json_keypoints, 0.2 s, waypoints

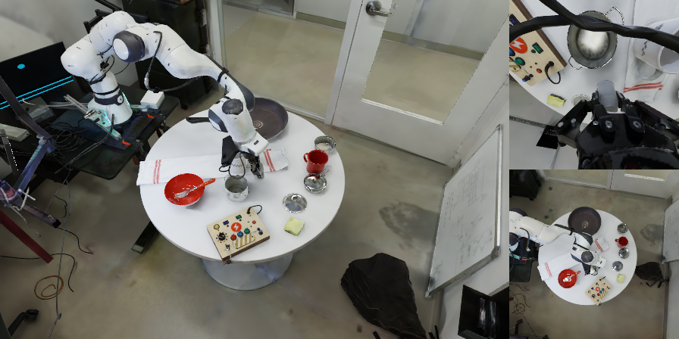R 796 -125 108, 25 10 -96, -37 93 0, 40. Camera 1063 -893 1061, -23 61 -76, 94 35 0
{"arm": {"points": [766.5, -136.7, 223.8, 807.5, -152.6, 108.2, 785.4, -97.0, 108.2]}}

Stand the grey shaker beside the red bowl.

{"arm": {"points": [761.1, -136.5, 225.4, 793.9, -134.1, 109.5, 786.4, -115.6, 109.5]}}
